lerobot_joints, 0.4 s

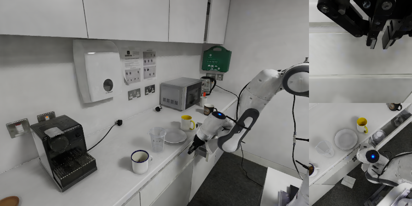R joints -8 16 4 -142 -28 183 26, 570 9 -41, 41 0 -91, -1 -100 -1, 18. Camera 228 773 601, 61 -71 -35, -76 -65 0
{"j1.pos": -7.7, "j2.pos": 15.9, "j3.pos": 3.9, "j4.pos": -141.9, "j5.pos": -27.7, "j6.pos": 182.5, "j7.pos": 25.7, "grip.pos": 20}

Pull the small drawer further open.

{"j1.pos": -32.2, "j2.pos": 12.4, "j3.pos": 25.0, "j4.pos": -140.6, "j5.pos": -12.5, "j6.pos": 169.4, "j7.pos": 5.4, "grip.pos": 21}
